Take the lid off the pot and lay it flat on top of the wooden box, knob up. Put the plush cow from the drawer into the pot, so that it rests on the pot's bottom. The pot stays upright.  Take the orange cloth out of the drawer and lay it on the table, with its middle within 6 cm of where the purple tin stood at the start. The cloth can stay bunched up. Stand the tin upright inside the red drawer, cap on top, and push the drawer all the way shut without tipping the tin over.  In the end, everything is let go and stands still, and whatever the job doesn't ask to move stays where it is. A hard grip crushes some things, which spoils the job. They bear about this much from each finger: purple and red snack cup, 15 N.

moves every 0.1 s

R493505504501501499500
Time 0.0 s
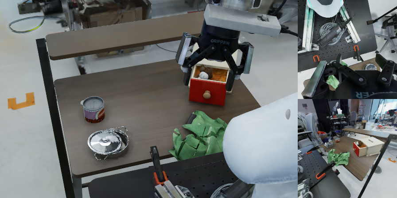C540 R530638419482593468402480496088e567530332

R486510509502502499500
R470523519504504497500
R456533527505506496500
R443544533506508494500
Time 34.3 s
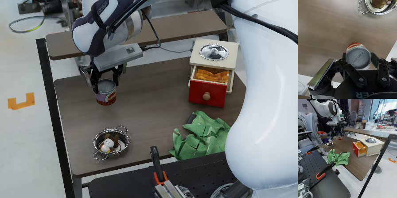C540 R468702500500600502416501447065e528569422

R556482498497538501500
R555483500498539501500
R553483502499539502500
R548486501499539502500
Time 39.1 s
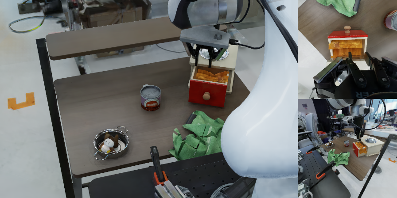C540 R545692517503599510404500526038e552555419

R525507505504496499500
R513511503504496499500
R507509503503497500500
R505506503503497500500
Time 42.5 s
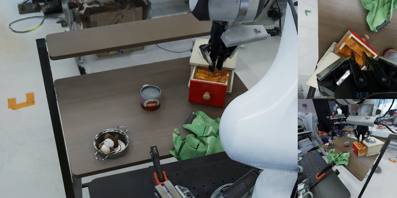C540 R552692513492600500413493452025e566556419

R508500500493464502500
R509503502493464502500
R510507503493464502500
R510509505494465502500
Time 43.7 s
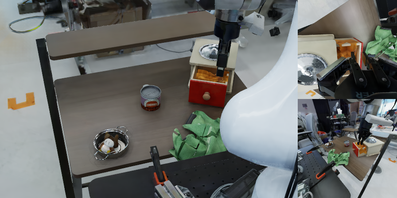C540 R556694509494598480477479405025e572562424

R506503508
R506503507
R505503507
R504503505
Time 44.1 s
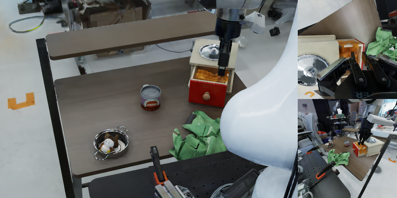C540 R557694510495598479478479405025e573564424

R502502503
hold
hold
R498499499
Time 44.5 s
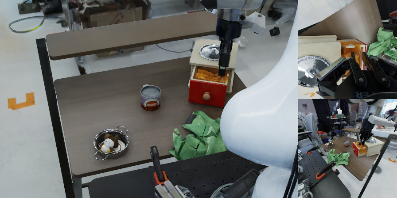C540 R557695511494598479478478405025e574565425

R499498499
hold
R501499498
R501499498
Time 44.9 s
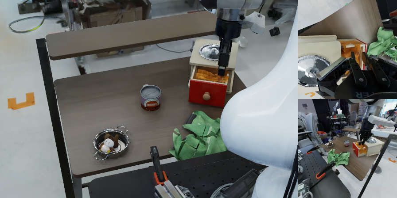C540 R557695511494598479477478405025e574565425

R501499498
hold
hold
hold
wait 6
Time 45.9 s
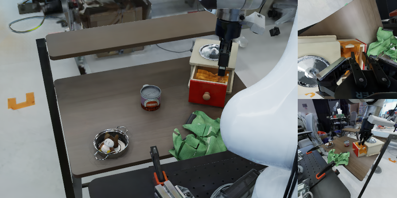C540 R557695511495598479477478405025e574565425

hold
hold
hold
hold
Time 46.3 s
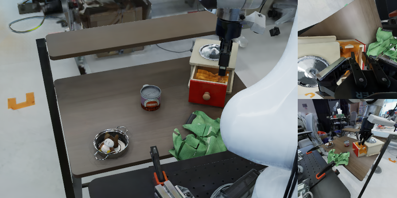C540 R558695511495598479477478405025e574565425

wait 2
R500506501
R500511501
R499515500
R498518501
R498518503
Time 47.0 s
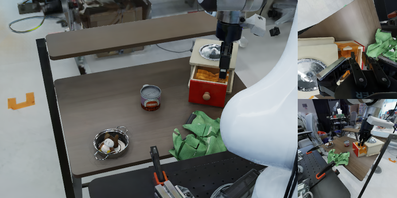C540 R558696509496597478477477405025e573565425

R497518504
R498515506
R498512507
R498510507
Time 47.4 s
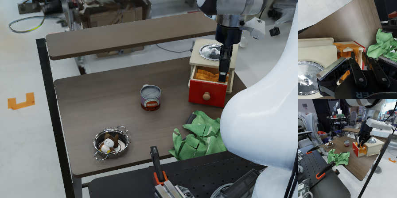C540 R558698508496597477477477405025e573566425

R498509507
R498509507
R498508506
R498506505
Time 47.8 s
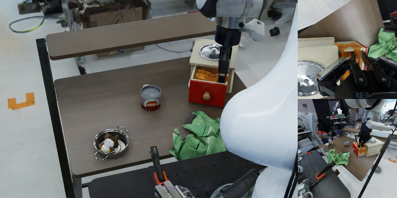C540 R558700509495598479477478405025e574567426

R499503504
R500501504
R499502503
R499501502
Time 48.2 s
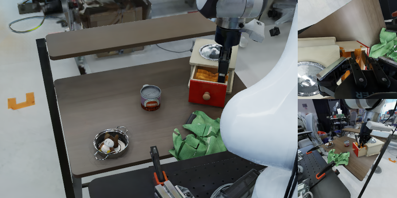C540 R558701510495598479477479405025e574567426

hold
hold
R499498500
R499497500
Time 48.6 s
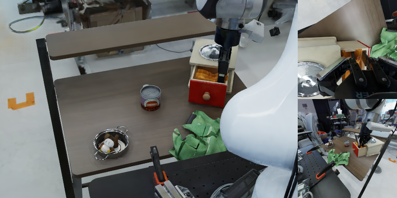C540 R557701511495598479477479405025e574568427

R500498499
R500498499
R500498498
R500498498
R501498498
R501499498
R501499498
R501499498
R501499498
R501499498
R501499498500500500475
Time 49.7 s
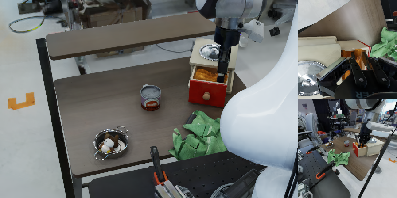C540 R557701511495598480477479405024e574568427

R501499498500500500475
R501499498500500500477
R501499498500500500486
R500499498500500500486
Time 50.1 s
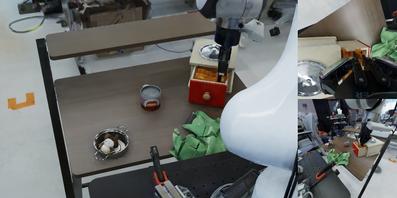C540 R557701511495598480477479405013e574568427

R500499498500499500486
R500498498
R500498498
hold
